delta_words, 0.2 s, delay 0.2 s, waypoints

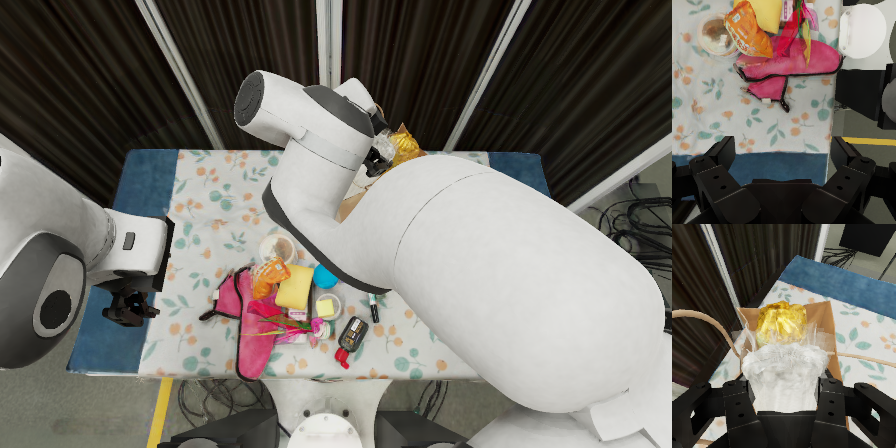R 78 600 403, 58 77 27, 43 -1 -90, 42. L -290 562 137, 2 100 -1, 0 -1 -100, 85. Camera 873, -1 92 39, 100 1 0

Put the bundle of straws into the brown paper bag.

R left 1 down 13 near 6 ccw 1 open 14
